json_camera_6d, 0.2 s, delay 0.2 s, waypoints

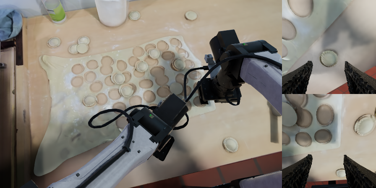R 218 18 672, 0 39 92, 100 -7 3, 63. L 32 144 645, 6 31 95, 86 47 -20, 63. Camera 696, 0 -38 -92
{"right": {"position": [0.218, 0.018, 0.672], "rotation": [-0.074, -0.918, 0.389, 0.997, -0.067, 0.030], "gripper": 0.063}, "left": {"position": [0.032, 0.144, 0.645], "rotation": [0.506, -0.828, 0.239, 0.860, 0.468, -0.202], "gripper": 0.063}}

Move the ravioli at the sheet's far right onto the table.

{"right": {"position": [0.151, -0.105, 0.737], "rotation": [-0.235, -0.934, 0.269, 0.971, -0.218, 0.094], "gripper": 0.063}, "left": {"position": [0.030, 0.147, 0.647], "rotation": [0.511, -0.822, 0.253, 0.858, 0.468, -0.211], "gripper": 0.063}}
